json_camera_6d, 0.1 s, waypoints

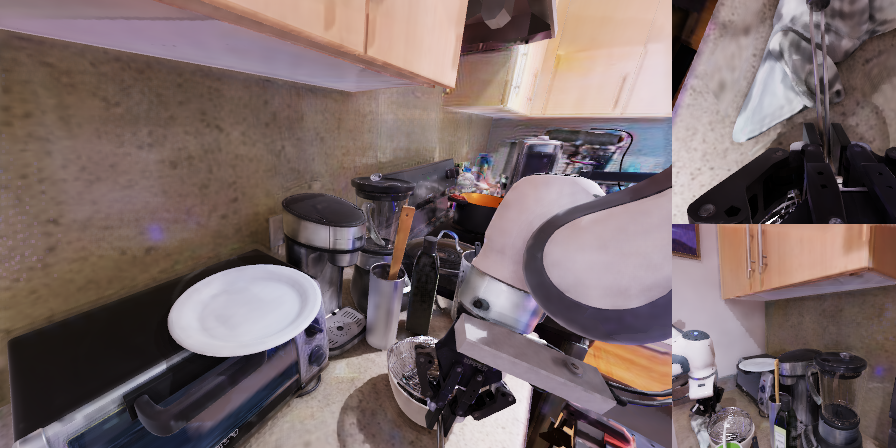R 141 269 372, -32 93 17, -92 -35 16, 11. Camera 486, 2 -94 -34
{"arm": {"position": [0.141, 0.269, 0.372], "rotation": [-0.205, 0.109, -0.973, -0.924, -0.350, 0.155], "gripper": 0.011}}

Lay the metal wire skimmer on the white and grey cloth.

{"arm": {"position": [0.142, 0.271, 0.369], "rotation": [-0.196, 0.108, -0.975, -0.921, -0.361, 0.145], "gripper": 0.000}}
